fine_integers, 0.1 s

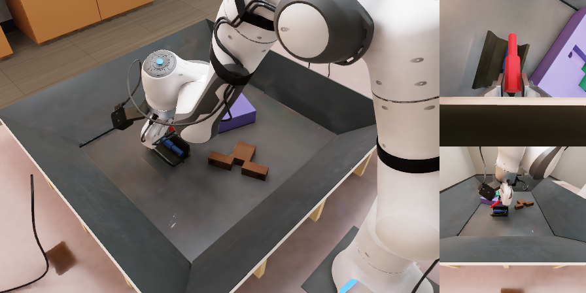R 614 67 116, 31 -20 -93, 28 -91 29, 23. Camera -19 480 803, 50 -49 -72, -70 -72 0
61390,6668,11565,28216,4768,4061,2283

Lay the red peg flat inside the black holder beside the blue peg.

60359,8285,9905,28356,3179,5931,0
